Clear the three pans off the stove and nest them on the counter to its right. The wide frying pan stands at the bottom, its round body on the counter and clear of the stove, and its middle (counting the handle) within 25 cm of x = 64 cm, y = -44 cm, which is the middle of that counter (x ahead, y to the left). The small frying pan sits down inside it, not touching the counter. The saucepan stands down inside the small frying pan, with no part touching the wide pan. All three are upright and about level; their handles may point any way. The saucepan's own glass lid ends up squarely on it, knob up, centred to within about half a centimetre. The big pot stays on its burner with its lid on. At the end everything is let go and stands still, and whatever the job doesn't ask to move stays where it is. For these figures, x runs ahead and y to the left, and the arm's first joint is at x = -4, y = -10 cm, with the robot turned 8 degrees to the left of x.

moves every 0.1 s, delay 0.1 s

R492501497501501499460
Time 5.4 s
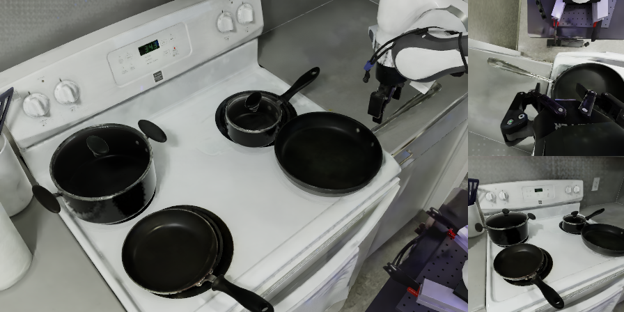C548 R590691454516599506438515423087e658586368

R484503494502503498460
R468505488504505497460
R454507484506508495464
R437509479509510494473
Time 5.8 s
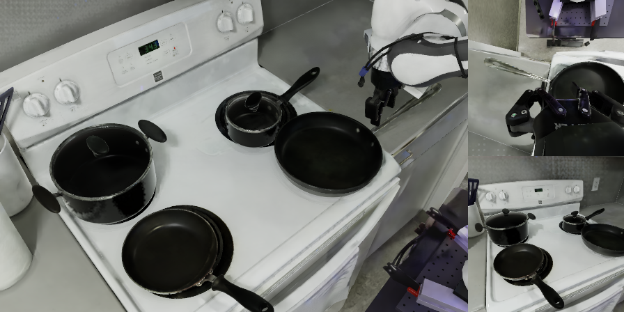C548 R583692449519598508435519427052e654586370

R426511478510512492483
R420513477511513491493
R418514477511514490500
R419514477511515489500
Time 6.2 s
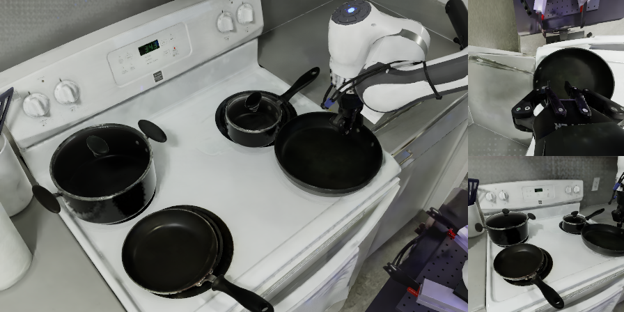C548 R564695441525595516429529435040e644586376

R419514478510515489500
R423514481510514490500
R428513483509514490500
R438511487508512491500
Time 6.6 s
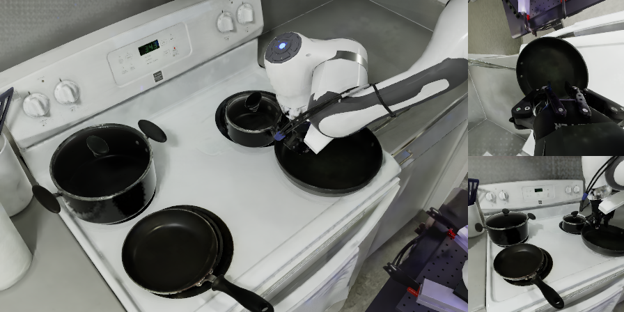C548 R540700431536591522425542449040e624592386

R445509490507511492500
R457506494506509494500
R466503496505507495500
R479500499504505496500
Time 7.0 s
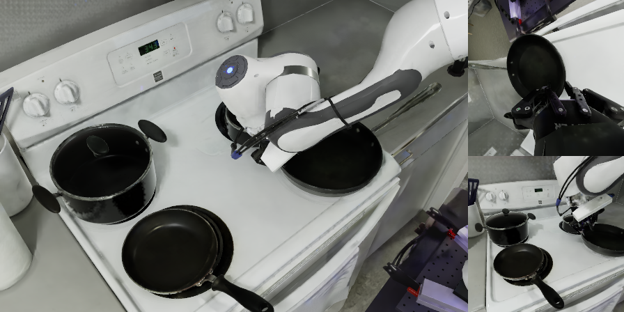C548 R529704428541588523423547456040e612598392

R488497501503504497500
R494495503502503497500
R497494503502502498500
R498494502502501498500
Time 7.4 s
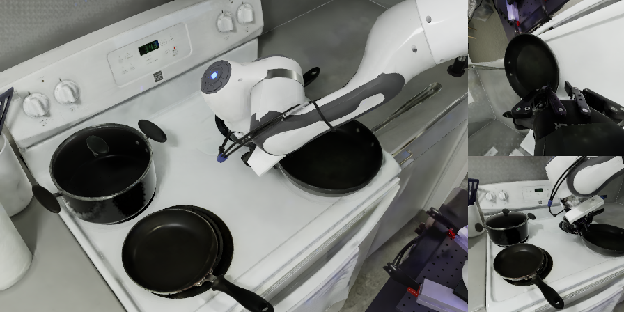C548 R526704428543588523423548458040e608600393

R499495502502501498500
R499497501
hold
hold
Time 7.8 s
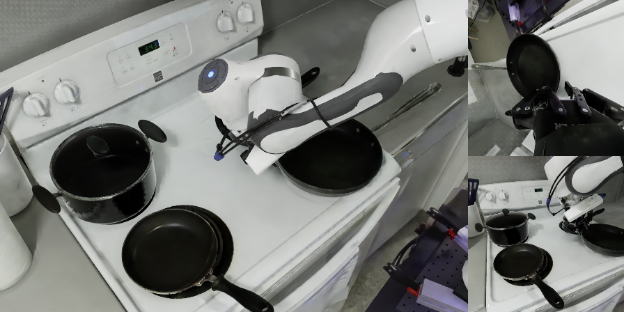C548 R526703428544587524423550460040e607601393

hold
hold
hold
hold
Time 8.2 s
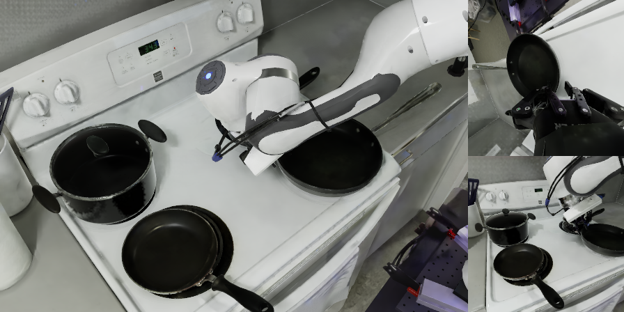C548 R526703428545586524424550460040e606602394

hold
R503507501
R505514502
R508525504
R510535505
R509537506
R509536506
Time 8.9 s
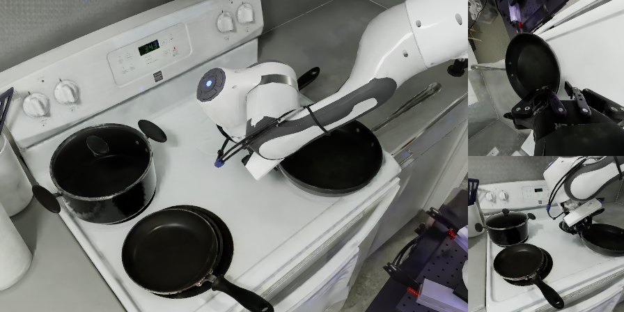C548 R528710429547585524425552460040e605603394

R507530505
R506525504500500503500
R505520504500500503500
R504517503500500504500
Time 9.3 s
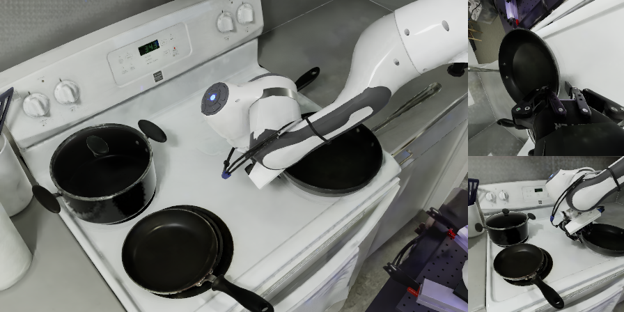C548 R530717430547585524425553461040e604604396

R504515503500500504500
R504514503500500504500
R503511502499499503500
R502509502499499503500
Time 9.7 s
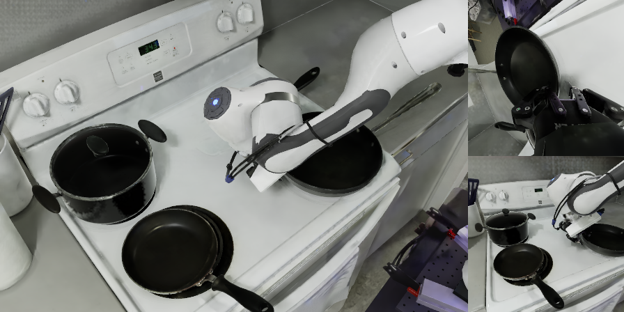C548 R531719430547585524424553461040e603604396

R501507502499499503500
R501506502499499503500
R501506502499499503500
R501506502499499503500
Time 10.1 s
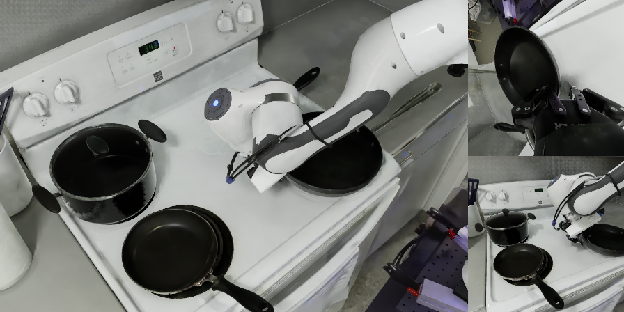C548 R530720431546585523424552461040e603604396

R501505502
R502502501
hold
R501497499
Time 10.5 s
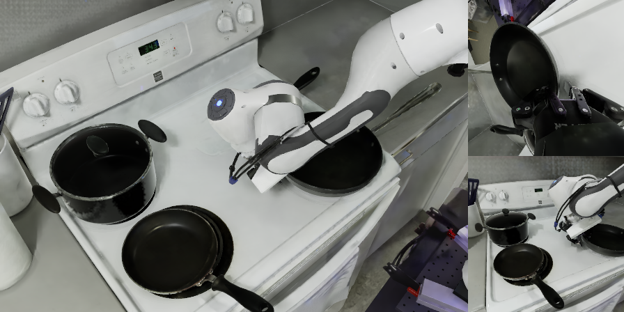C548 R531722431545586523423551461040e604604397

R501496499
R501496499
R501497499
hold
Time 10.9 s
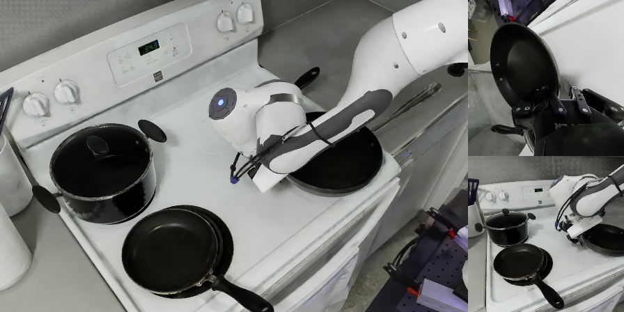C548 R531721431545586523423550460040e604604396

hold
hold
hold
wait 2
R499501500500500500460
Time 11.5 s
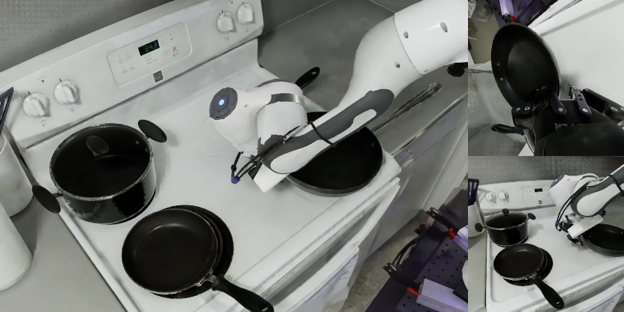C548 R531721431545586523424550460040e605603396

R499501500500500500460
R499501500500500500462
R499501500500500500472
R499501500500500500482
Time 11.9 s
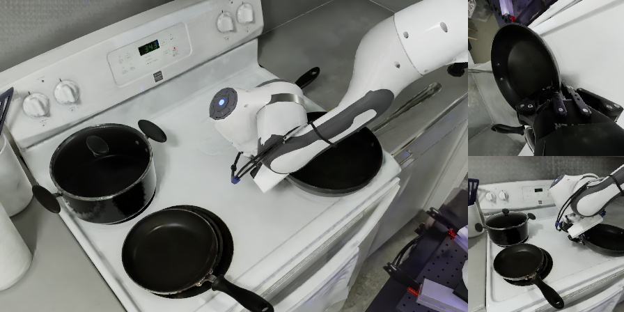C548 R531721431544587523424550459014e605603396

R500500500501501500486
R501499500501501500486
R501499500501501500486
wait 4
R502494498
R504489496
R507483493
R509477490
R510473490
R511470491
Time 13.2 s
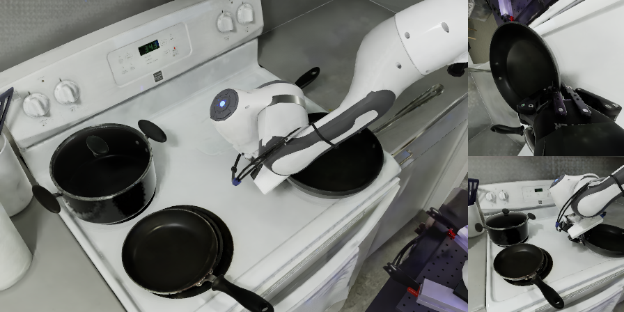C548 R531720429544587523423550460014e606603395

R510473495
R510477497
R510480498
R509483498
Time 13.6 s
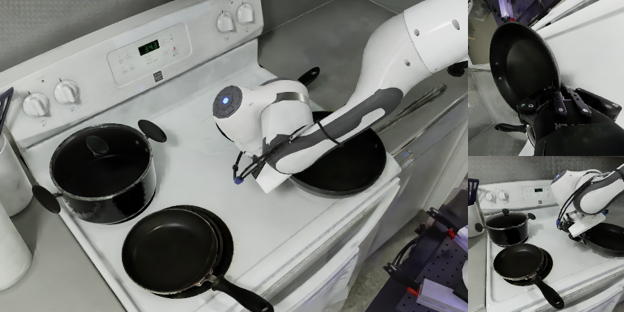C548 R532718428543587524423549460014e607601394

R508483498
R508483498
R507484499
R507487499
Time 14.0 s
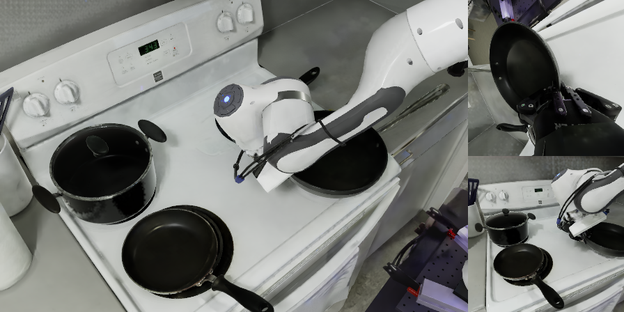C548 R532715428543587524422549461014e608600394

R505492499
R502498499
hold
R499503500
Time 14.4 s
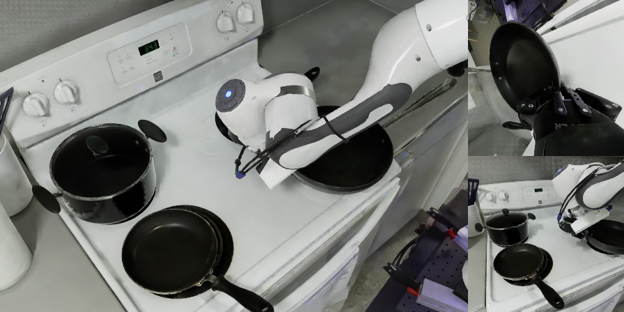C548 R534713427544586524423550461014e610599393

R498503500
R498502501
R497502501
R497502501
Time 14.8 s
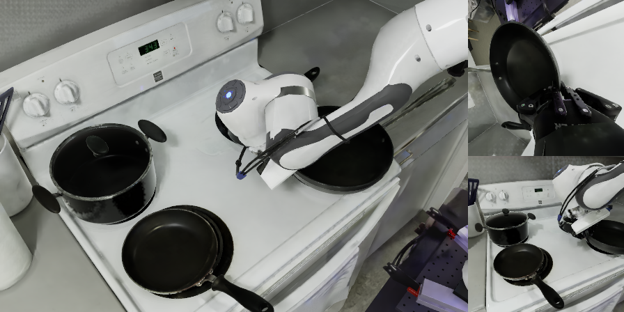C548 R534713427544586524423550460014e610599393

R503502506499499500490
R509502511
R521503520499497500490
R532502528499496500490
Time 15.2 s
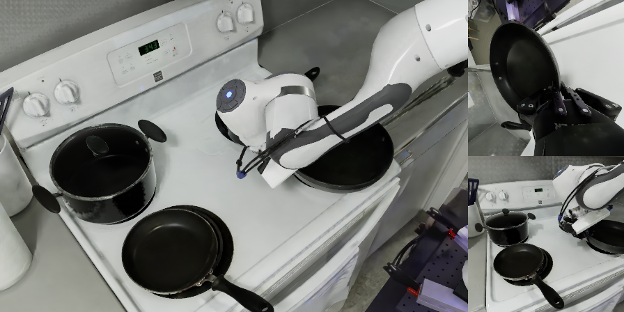C548 R537714430546586523425551458014e612598393

R545501539499494501490
R553499547499492503490
R559498554500490503490
R562497557501489504490
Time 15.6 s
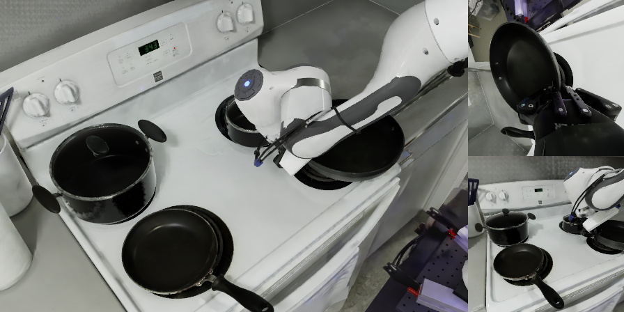C548 R551715443545586522428550452014e618595393

R560496558502488503490
R557496558503488503490
R552495559503487503490
R547495560503487504490
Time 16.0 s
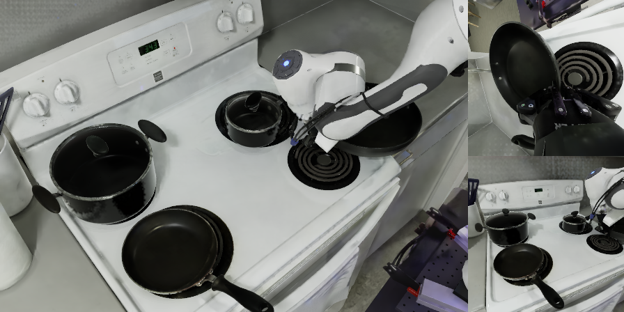C548 R566715458544586525432550446014e625592393

R540496558503487504490
R534496555503488504490
R525497549503489503490
R519498543504490503490
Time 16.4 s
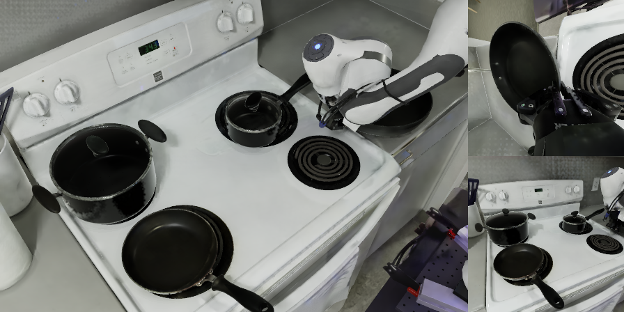C548 R579716474540587528437549440014e630591394

R512499537504490503490
R508501534504491504490
R504504529503492504490
R502508526503493503490
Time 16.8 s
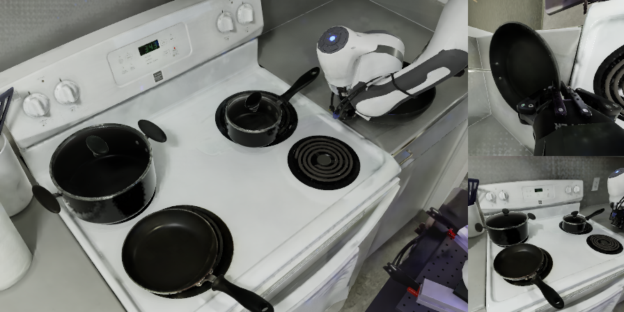C548 R585716483538587531440549436014e632591396

R499511522503494503490
R497512519504495503490
R495512516504496503490
R494511514504497504490
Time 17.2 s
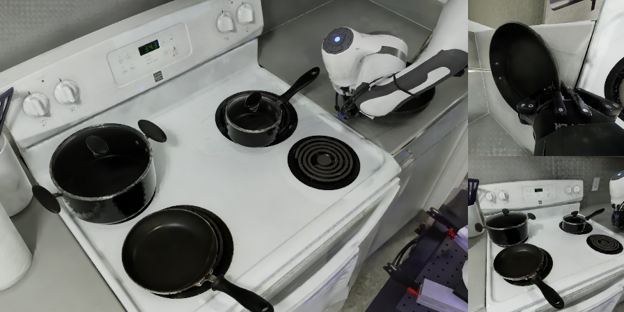C548 R587720486538587531443549434014e631592398

R493509512504497504490
R492507511504498504490
R492506510504498504490
R492505509503499504490
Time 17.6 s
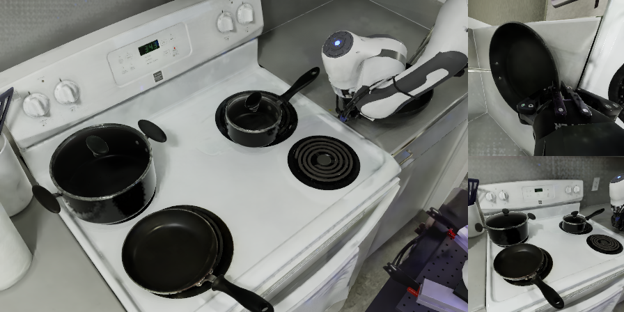C548 R587721487538587532444549434014e630592399

R492505509503499504490
R492505509503499504490
R492505509503499504490
R492505509503499504490
R493504508503499504490
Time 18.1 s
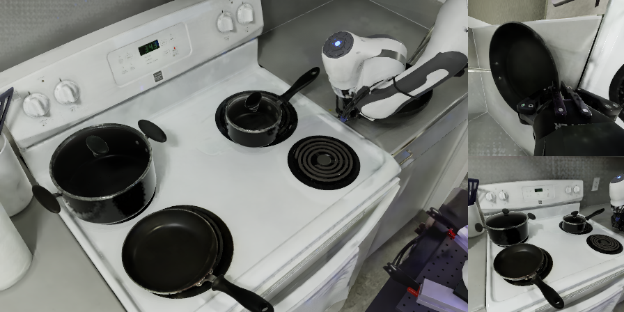C548 R586722488536587534443549434014e630593400

R495503505502499503490
R496501502
R498500500
hold
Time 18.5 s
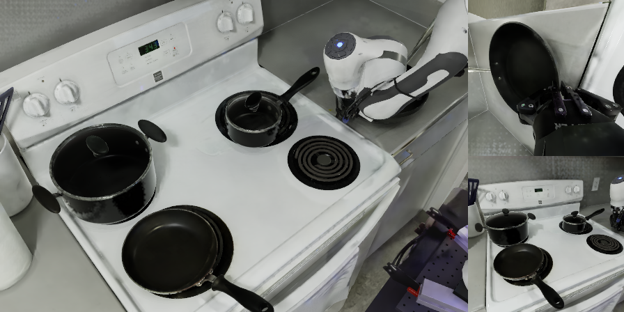C548 R585723489534587535442549434014e630593401

hold
hold
R499499499500500500514
R500498500500500500511
R498491497500500500511
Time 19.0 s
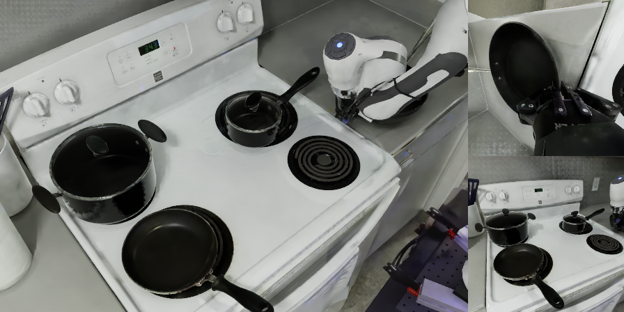C548 R584722490534587536443549434021e630593400

R496485493
R492471483
R489458476
R476458458497494497500
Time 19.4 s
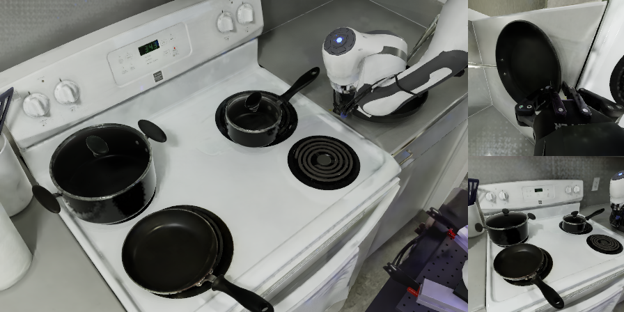C548 R581714490533586539443551436025e632591396

R465462443496485495500
R456479428496476493500
R453494418496471492500
R454504415496468490500
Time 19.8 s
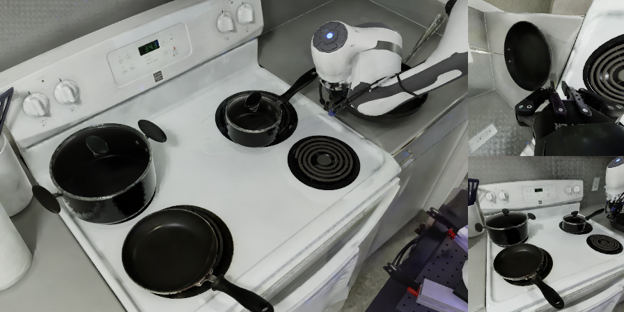C548 R566703474528584546458554427025e635588388

R457507418497466489500
R457506422498465489500
R457506424499465489500
R456505425499465489500
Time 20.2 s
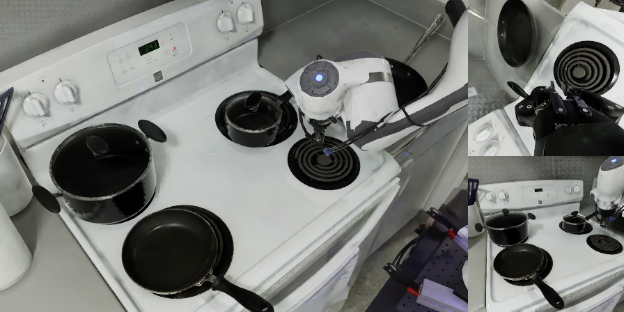C548 R547703448515582556495557418025e635587381

R455506426499465488500
R454506427500465488500
R452508428500464488500
R449509428500465488500
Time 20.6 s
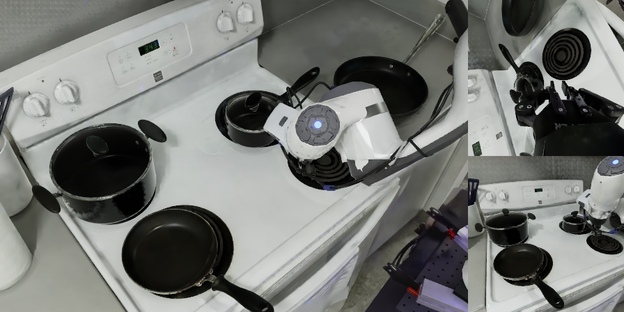C548 R534701428502579561526559423025e633588377

R445511429500465487500
R442513429500465487500
R441514429501465487500
R441516428501465487500
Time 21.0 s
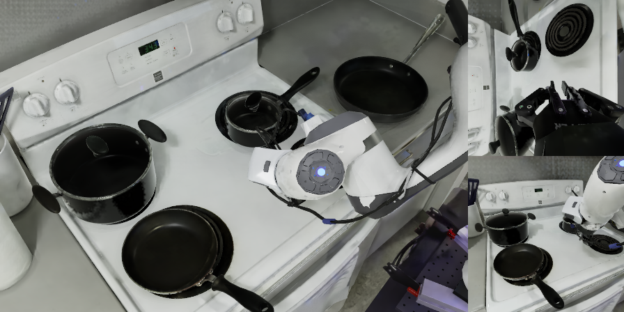C548 R517700407486577562556558441025e628589376

R441516428502466486500
R445517432501468487500
R448517437502470487500
R455517447501475488500
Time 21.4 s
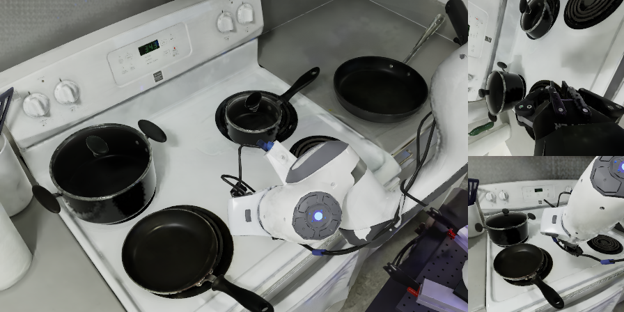C548 R499700384470576557579554470025e619592377

R461517454501478489500
R470517464501483490500
R478517472501487491500
R487517482500492493500
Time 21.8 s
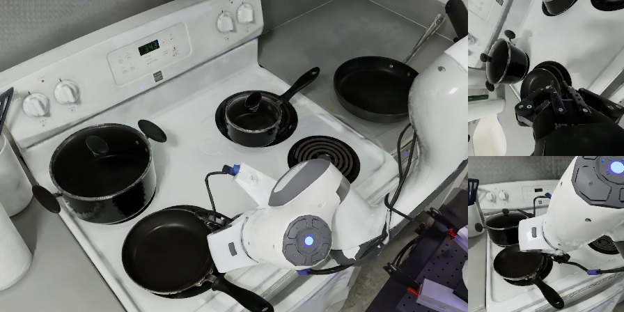C548 R490700374464577553585550484025e613595377

R494516489500496494500
R499515493500498495500
R501514495499499495500
R502514495499499495500
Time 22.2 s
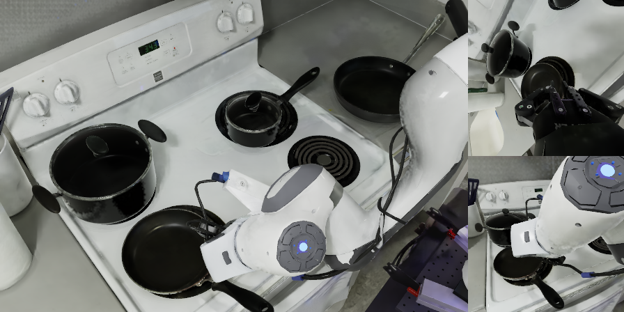C548 R488701373463577552586550488025e610597378

R502514495499500495500
R503513495499500495500
R502510496499501496500
R501506498
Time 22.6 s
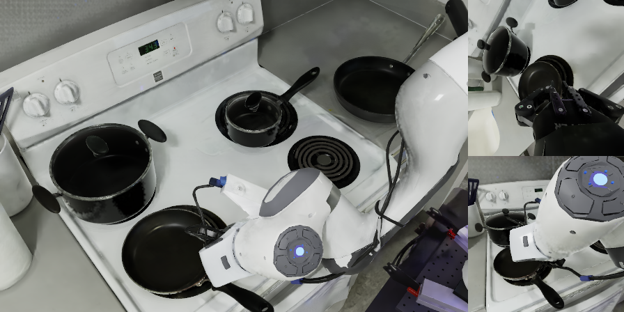C548 R489704371466578552588546488025e609597378

hold
hold
R501498501
R502498501
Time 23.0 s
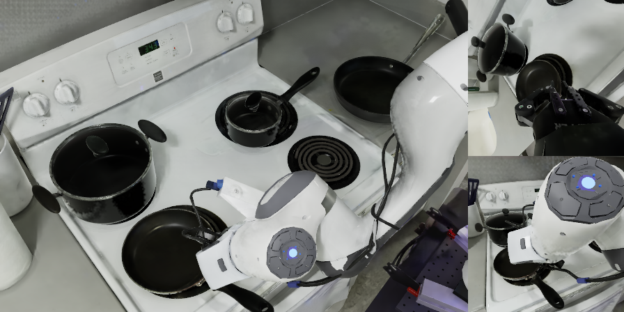C548 R488705371467579552588545487025e608598378

R502499500
R502499500
R502498501
R502499501
R502499501
R502499501
R502498501
R502498501
R502499501
R502499500
hold
